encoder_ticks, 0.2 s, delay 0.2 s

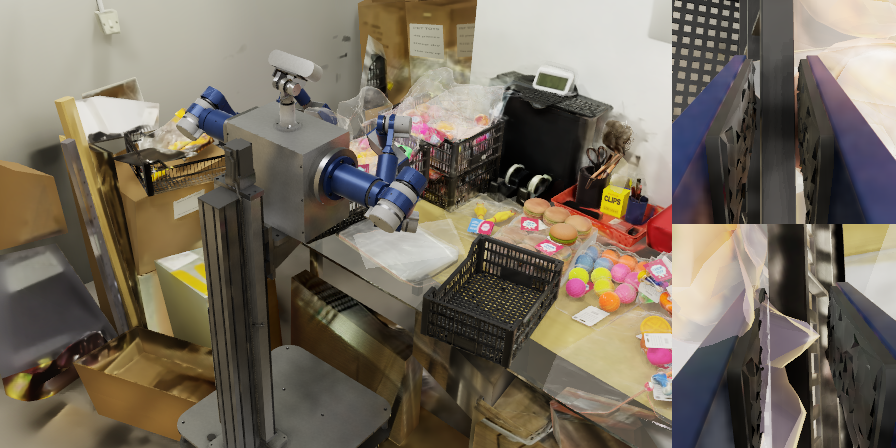R joints -59 118 63 -93 -14 98 42, 549 17 269, 52 22 -83, -14 -93 -33, 18. L joints -121 -103 97 -119 -5 121 -9, 569 290 279, 45 -29 -84, -15 -96 24, 13. Torso joints 600. Base. Camera -1343 -1419 1595, 63 56 -54, 67 -75 0
1373,3386,2770,989,1886,3168,2525,18,671,878,3151,695,1992,3423,1946,13,600,0,0,2048

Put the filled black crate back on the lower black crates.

1442,3537,2757,1283,1765,3038,2684,0,613,1017,2990,797,1831,3410,2079,0,600,0,0,2048
